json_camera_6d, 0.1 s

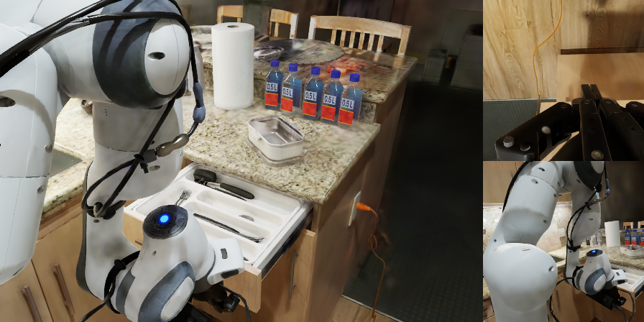R -47 309 866, 20 64 74, -83 -29 47, 0. Camera 592, 0 -86 -51
{"arm": {"position": [-0.047, 0.309, 0.866], "rotation": [-0.519, 0.710, -0.476, -0.832, -0.290, 0.473], "gripper": 0.000}}

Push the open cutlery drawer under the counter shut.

{"arm": {"position": [-0.024, 0.307, 0.892], "rotation": [-0.493, 0.738, -0.461, -0.841, -0.270, 0.468], "gripper": 0.000}}
